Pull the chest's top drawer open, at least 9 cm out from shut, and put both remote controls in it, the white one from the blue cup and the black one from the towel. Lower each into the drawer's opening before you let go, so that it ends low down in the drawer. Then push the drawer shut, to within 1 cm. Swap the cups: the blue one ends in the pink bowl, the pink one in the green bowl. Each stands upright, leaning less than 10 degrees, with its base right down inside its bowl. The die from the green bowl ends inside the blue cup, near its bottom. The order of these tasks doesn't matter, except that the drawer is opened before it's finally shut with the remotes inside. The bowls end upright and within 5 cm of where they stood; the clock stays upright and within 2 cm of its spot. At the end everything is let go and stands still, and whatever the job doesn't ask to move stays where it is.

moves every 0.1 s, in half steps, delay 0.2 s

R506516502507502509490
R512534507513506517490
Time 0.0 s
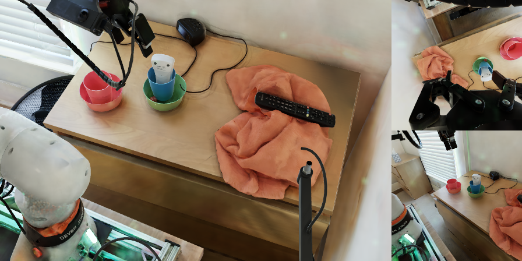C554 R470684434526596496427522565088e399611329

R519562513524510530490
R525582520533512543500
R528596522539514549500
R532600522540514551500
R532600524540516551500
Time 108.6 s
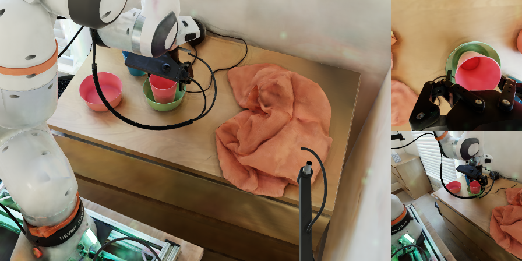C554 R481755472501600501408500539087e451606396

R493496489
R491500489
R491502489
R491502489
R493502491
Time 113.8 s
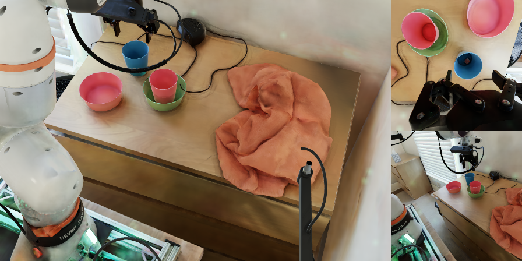C554 R458737498500600499404500529087e445606400

R500516500
R502532500
R504548500
R506560504
R503568508
R501572512
R499572516
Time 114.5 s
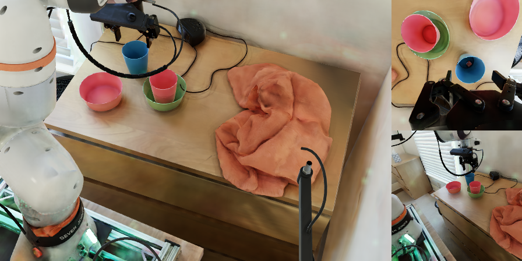C554 R459741496501600499404501529087e446607401

R499572516
R499568516
R499564516
R499548516
R501534518
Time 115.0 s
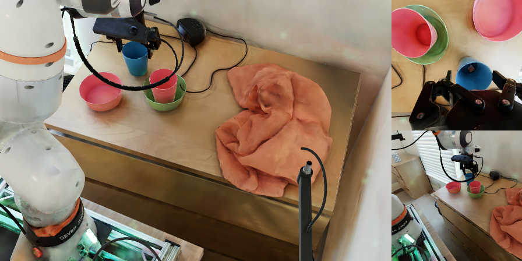C554 R458751496501600499404501529087e449610405

R501522518
R503516518
R503516518502500500460
R503516518502500500460
R503516516502500502460
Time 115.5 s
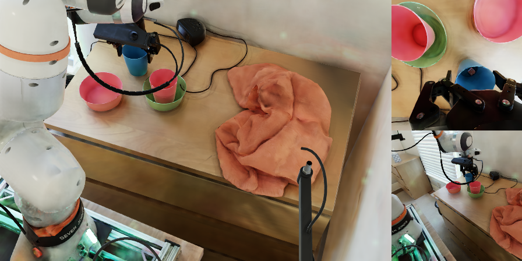C554 R458753496501600499404501529087e451612407

R501514514500500502460
R501516510500500502460
R500516504500500502460
R498514500
R496514498
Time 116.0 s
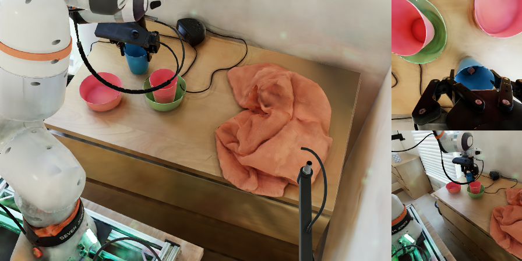C554 R459754498501600501404501530076e451612408

R496514498
R496514498
R496488498
R496460498
R496422498
R494384496
R495372488
R497374480
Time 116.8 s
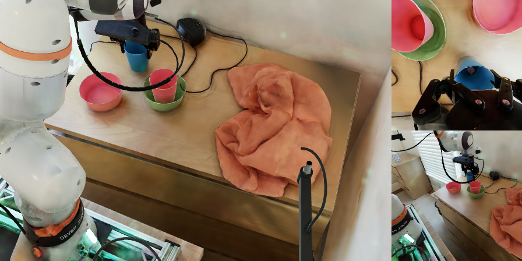C554 R459750501500600501405500531076e450611407

R496408474
R494442471
R492470471496496504490
R492484473496496504490
R496486476
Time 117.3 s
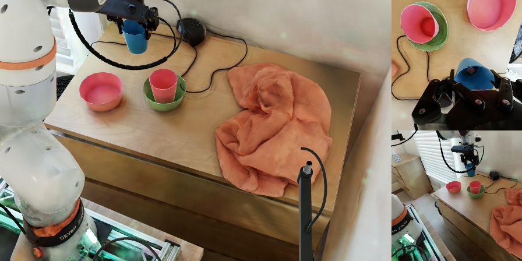C554 R459736501501600501405501531076e444606400

R497486482
R497488488
R496490494
R498496498
hold
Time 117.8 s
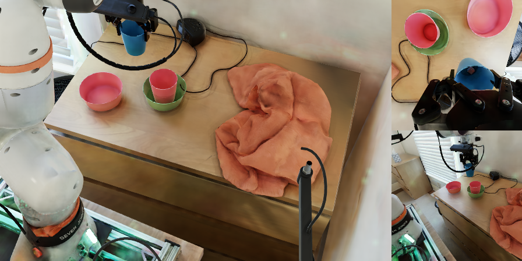C554 R458734498500600500404500529076e443605399

R500502504
R502504504
R502504504
R502504504
R502504504
R502504504
R502504504
R502504504
R485502485
R468502466500498502490
R443500432
R425492404502494498490
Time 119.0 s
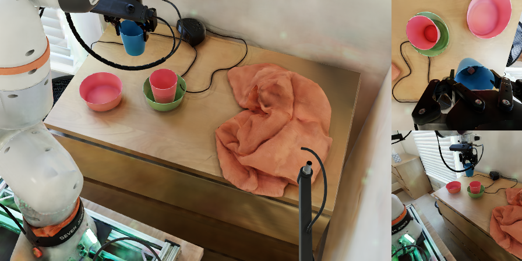C554 R457734497499600499404500530076e440604396

R416484384504492494490
R417478370505492490490
R427492372505492488490
R437508381505494486490
R462540417505496488490
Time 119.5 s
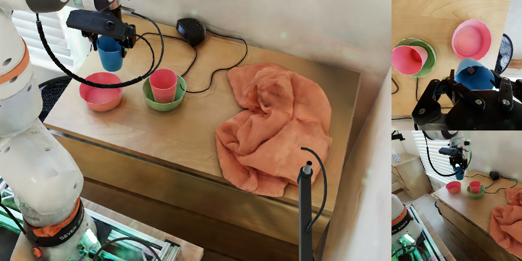C554 R440735480495600498404495526076e431600389

R482566449505496490490
R496574478504498494490
R500574494
R500568506
R497560510
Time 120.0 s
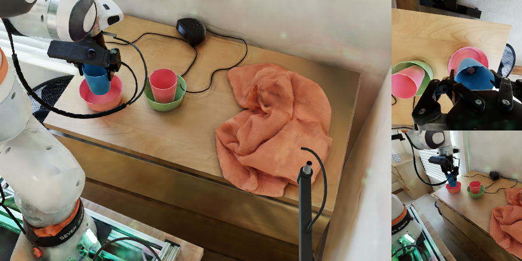C554 R436744468500600499403500523076e424599384

R495548512
R493538512
R495522514
R497510516
R497508512
